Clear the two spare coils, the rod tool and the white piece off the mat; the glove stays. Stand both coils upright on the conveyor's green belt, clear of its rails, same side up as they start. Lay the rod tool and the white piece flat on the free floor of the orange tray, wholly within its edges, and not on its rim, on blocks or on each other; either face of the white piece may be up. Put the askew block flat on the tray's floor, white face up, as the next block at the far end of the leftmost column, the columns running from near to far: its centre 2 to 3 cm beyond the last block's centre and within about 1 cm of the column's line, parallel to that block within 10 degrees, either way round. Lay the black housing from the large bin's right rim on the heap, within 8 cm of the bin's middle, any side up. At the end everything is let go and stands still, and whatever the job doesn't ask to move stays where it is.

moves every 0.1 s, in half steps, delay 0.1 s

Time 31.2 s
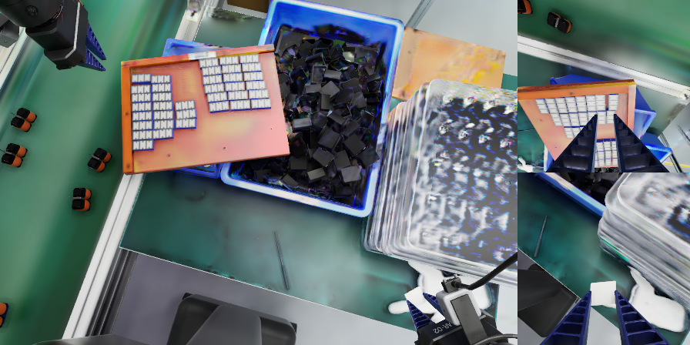C575 R573660234476584549590500544031e579611140 L428643339509600501493500600022e402583278

R396462579519460510490
R397468583519468514490
R398476587517478515490
R403480592515486513490
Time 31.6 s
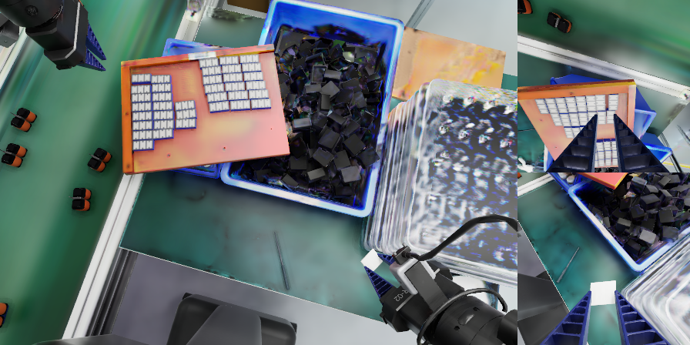C575 R551652251457575551575499566031e590613156 L428643339509600501493500600022e402583278

R406486596510492508490
R411492599505498505490
R414498604498504500490
R419502609495510495490
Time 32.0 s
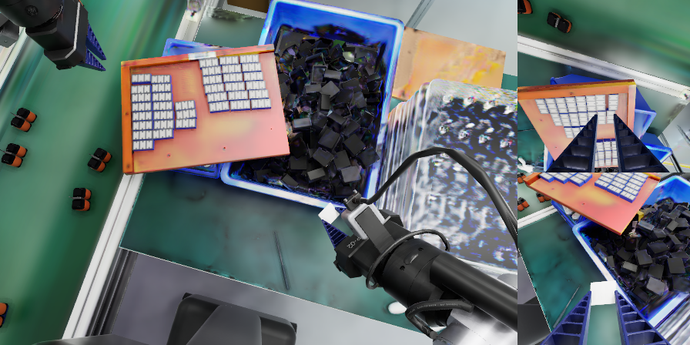C575 R533650272452569554574500567031e594617182 L428643339509600501493500600022e402583278

R424508612489518488490
R428514614483524487490
R432522613481526486490
R438530611479528486490
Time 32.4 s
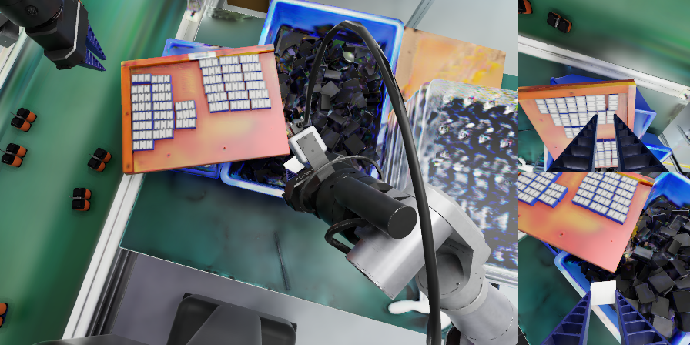C575 R518652296466577553584500554031e584621218 L428643339509600501493500600022e402583278

R452540590481522490490
R466546571486518491490
R482544541491514494490
R488534521495506497490
